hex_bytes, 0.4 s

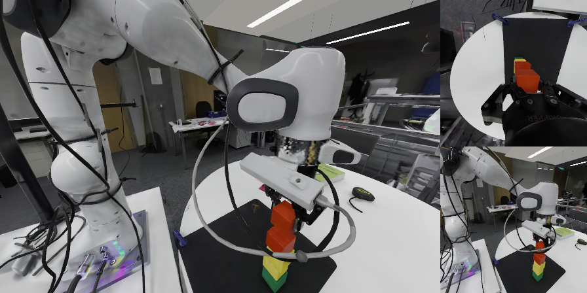R 151 291 251, 0 100 0, -54 0 84, 50. Camera 540, -1 37 93, 100 3 0

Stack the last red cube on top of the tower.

7FE7FF800800800800E23
